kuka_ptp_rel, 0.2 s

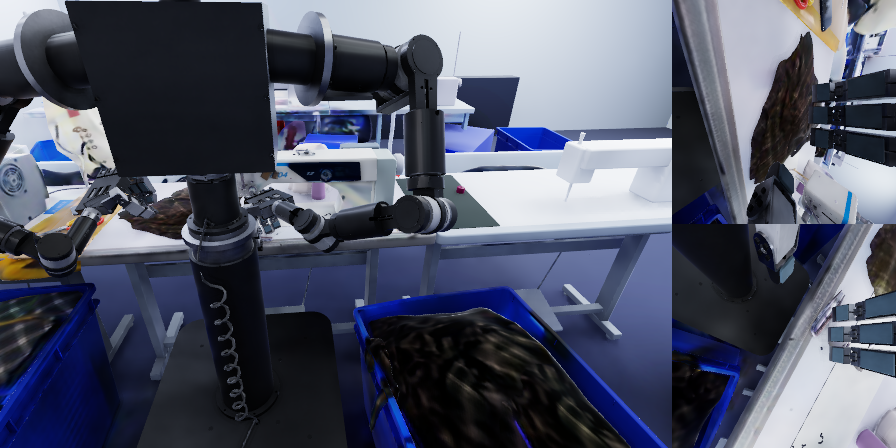R joints 59 -94 -110 -85 34 -24 -57, 149 -64 31, -14 -10 -99, -97 21 11, 86, tips -110 -52 139, -139 -148 132, -113 -168 136, -88 -186 128. L joints -62 -49 -24 101 123 -98 48, 232 264 120, 31 -43 -85, 90 42 11, 48, tips -110 61 134, -113 118 134, -87 136 133, -66 157 126. Camera -812 -185 621, 87 -10 -49, -11 -99 0

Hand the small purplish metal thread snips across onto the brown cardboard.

R: PTP_REL {A1 0.20, A2 -1.27, A3 0.26, A4 0.71, A5 -0.18, A6 -0.06, A7 -0.85}
R: GRIP(84.6)
L: GRIP(47.2)
